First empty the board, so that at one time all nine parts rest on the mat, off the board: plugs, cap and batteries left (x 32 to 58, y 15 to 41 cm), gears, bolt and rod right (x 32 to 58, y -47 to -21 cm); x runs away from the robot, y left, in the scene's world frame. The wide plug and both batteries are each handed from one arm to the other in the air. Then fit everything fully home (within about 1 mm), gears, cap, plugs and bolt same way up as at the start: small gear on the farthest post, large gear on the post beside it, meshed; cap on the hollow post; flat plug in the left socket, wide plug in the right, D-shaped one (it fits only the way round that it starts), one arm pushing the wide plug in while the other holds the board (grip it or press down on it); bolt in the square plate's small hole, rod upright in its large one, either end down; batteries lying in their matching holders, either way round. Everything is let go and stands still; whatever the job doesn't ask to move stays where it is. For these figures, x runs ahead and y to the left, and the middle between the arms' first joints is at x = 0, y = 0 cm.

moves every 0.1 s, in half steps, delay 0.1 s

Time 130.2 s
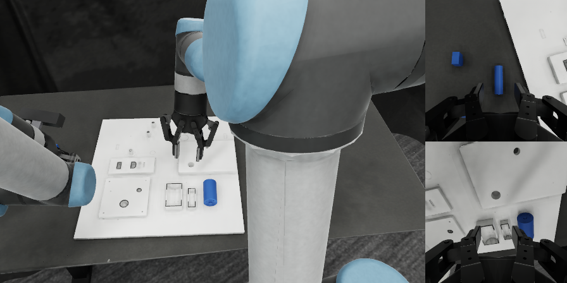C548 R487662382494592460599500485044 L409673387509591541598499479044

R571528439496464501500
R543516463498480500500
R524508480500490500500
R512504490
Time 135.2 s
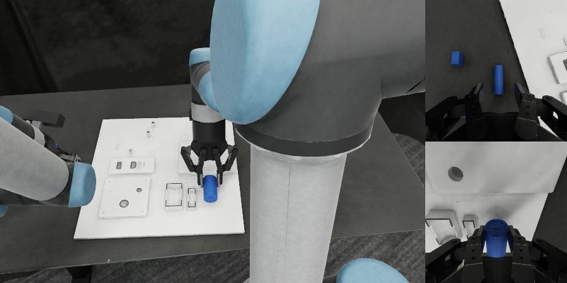C548 R499672372502591458600500505030 L409673387509591541598499479044

R499496504
R500498502
hold
hold
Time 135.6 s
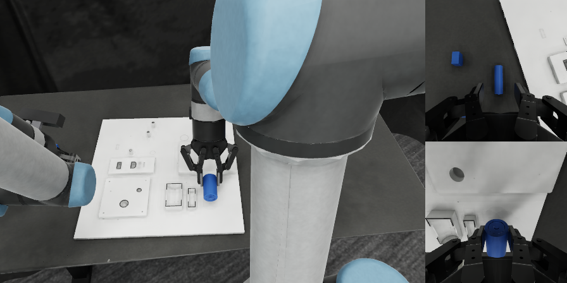C548 R499671372502591458600500505030 L409673387509591541598499479044

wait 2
L521490506500506500500
L574462516500516500500
L648424523500532500500
L718384520500546500500
L690398513502540500500
L714382495502546500500
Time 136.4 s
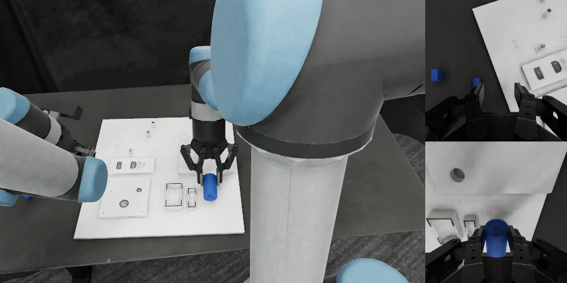C548 R499671372502591458600500505030 L423666389514591539595499468044

L706384478502544500500
L679396473502540498500
L630422475502528498500
L582448483502518498500
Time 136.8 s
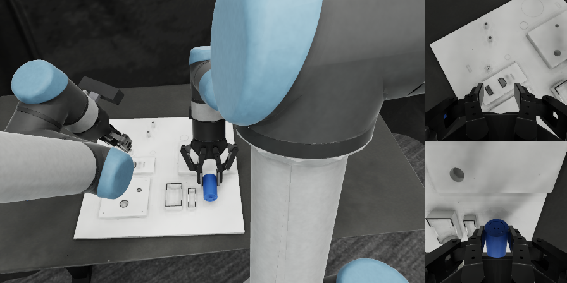C548 R499671372502591458600500505030 L447654387521591536587499451044

L544470491502510500500
L521482497
L510488502
L504492503
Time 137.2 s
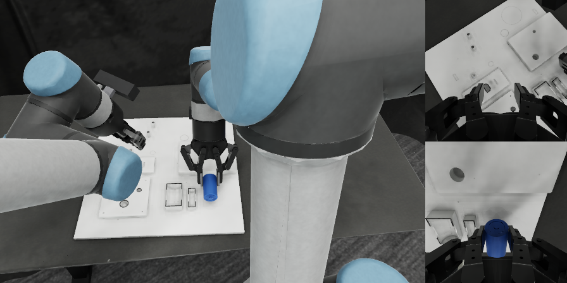C548 R499671372502591458600500505030 L455649386523591535584499446044

L501494504
L502496502
hold
hold
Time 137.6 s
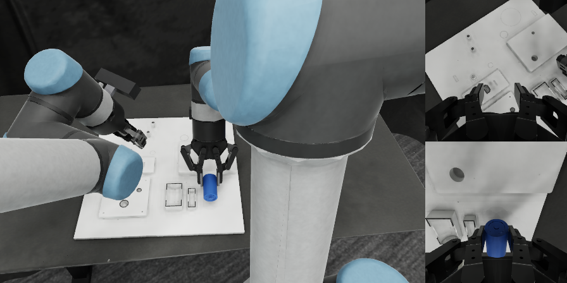C548 R499671372502591458600500505030 L455648386523591536584500446044

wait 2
R491496507500504500490
R469490525502516500490
R439480549504532499490
R402468575504548499490
R369456596504564499490
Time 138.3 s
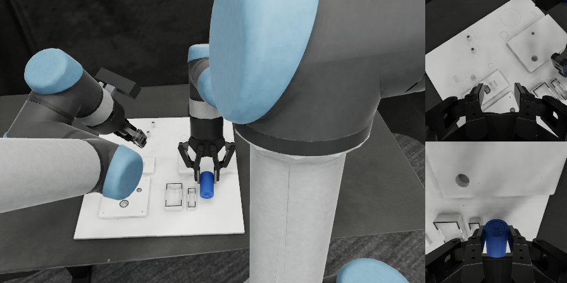C548 R496670375499591459600500499030 L455648386523591536584500446044

R342446608502574500490
R330438608500578502490
R331436602497576504490
R348440584495566503490
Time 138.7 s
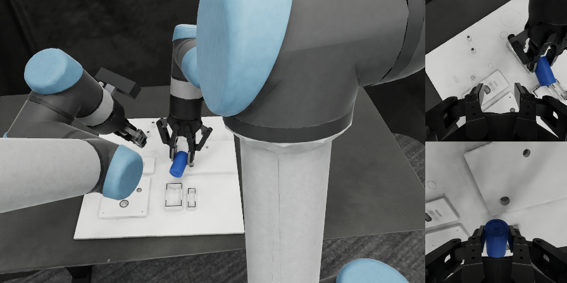C548 R479664387488592462595500470030 L455648386523590536584500446044

R380452563495552503490
R418468541496534501490
R451480524498520502490
R474488512498510500490
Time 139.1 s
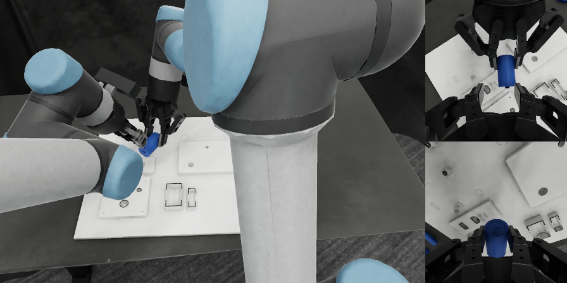C548 R464659395478591464586500449030 L455648386523591536584500446044

R487494506
R491496503
R494498501
R496498501
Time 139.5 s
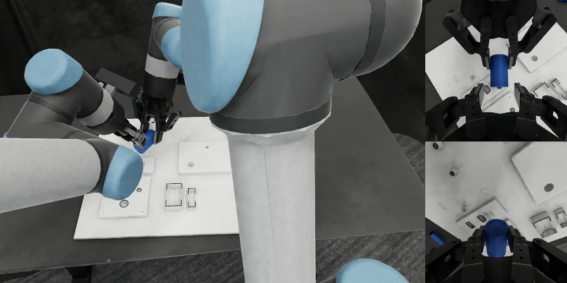C548 R462658396477591464584500446030 L455648386523591536584500446044

hold
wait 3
L504518511
L512554524498500498500
L515572531
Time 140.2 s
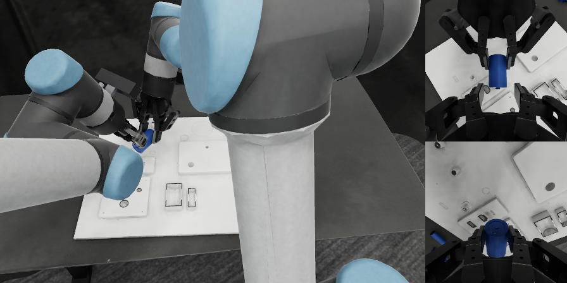C548 R461658396477591464584500446030 L455649386523591536584500446044

L514564527
L511544520
L506524511
L503512507
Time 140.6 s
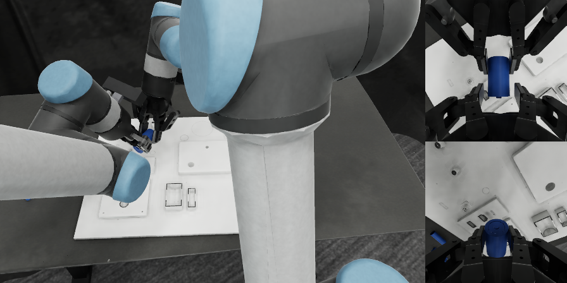C548 R461658396477591464584500446030 L457657389524591535584499446044

L501504504
hold
hold
hold
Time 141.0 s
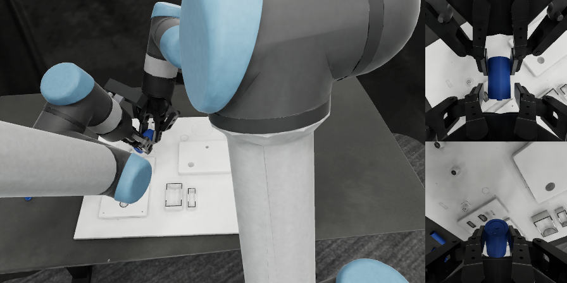C548 R461658396477591464584500446030 L457658390524591535584499446044

hold
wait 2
L502498502500500500460
L502498500500500500460
L500498500500500500460
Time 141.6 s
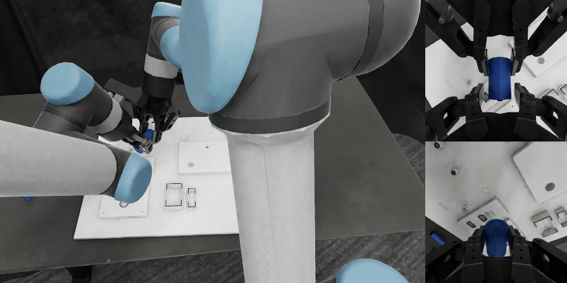C548 R461658396477591464584500446030 L457658390524591535584499446044

L500500500500500500460
L500500500500500500469
L500500500500500500469
L500500500500500500469
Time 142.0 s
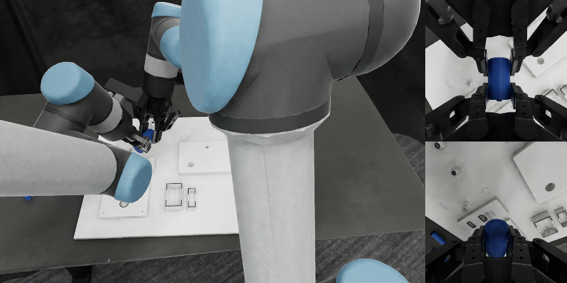C548 R461658396477591464584500446030 L457658390524591535584499446031

hold
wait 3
R500500498500500500515
R500500498500500500515
R500500498500500500515
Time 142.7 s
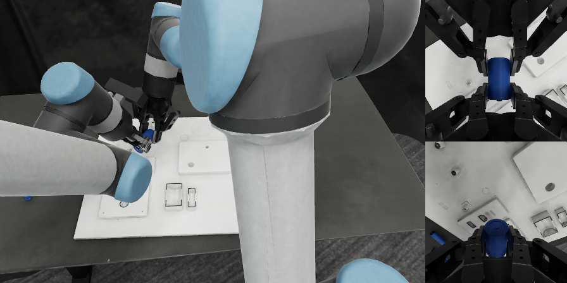C548 R461658396477591464584500446030 L457658390524591535584498446031

R500500498500500500515
R500500500500500500515
hold
hold
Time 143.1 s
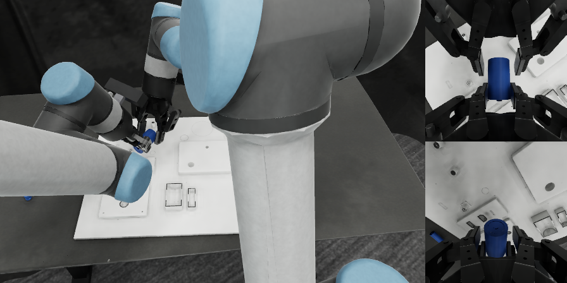C548 R461658396477591464584500446045 L457658390524591535584498446031

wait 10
R506474511
R517428529
R524404536
R521414532
R517438521
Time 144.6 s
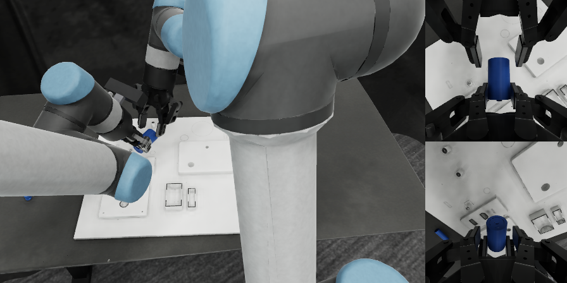C548 R462652399477591464584500446045 L457658390524591535584499446031

R510464512
R505482505
R504492501
R502496500
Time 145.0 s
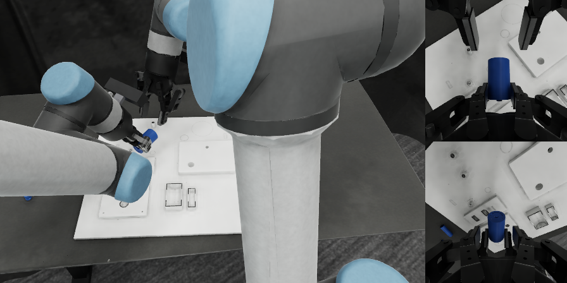C548 R464646401477591464584500446045 L457658390524591535584499446031

hold
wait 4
L475510494500496500490
L411536475500484500490
L329568441502468500490
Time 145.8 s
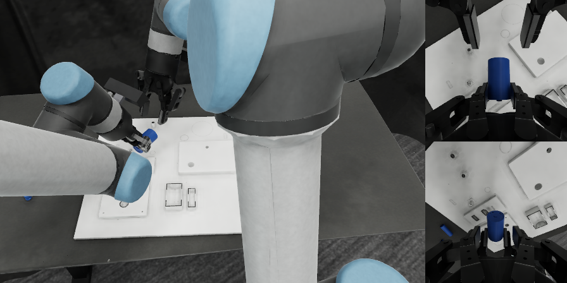C548 R464645401477591464584500446045 L456658390524591535584499447031

L256596395500454500490
L289582402500460500490
L275584367500454502490
L296574350500454502490
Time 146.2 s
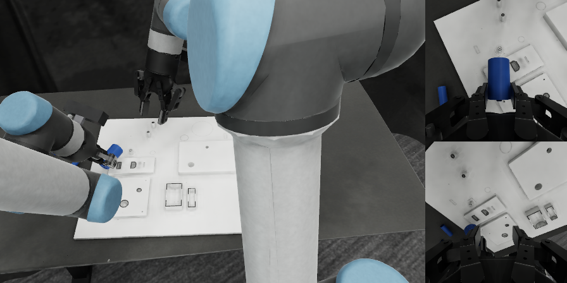C548 R464645401477591464584500446045 L433666382518590539592499460031

L346556377500464502490
L380544391500470500490
L425528425498482500490
L457518452498490500490
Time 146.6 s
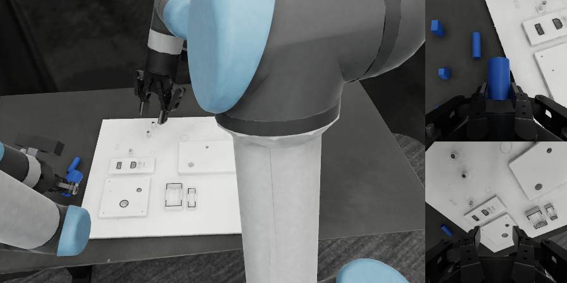C548 R464645401477591464584500446045 L413673367511590542597500475031

L476512472
L488508484
L496506489
L499506492
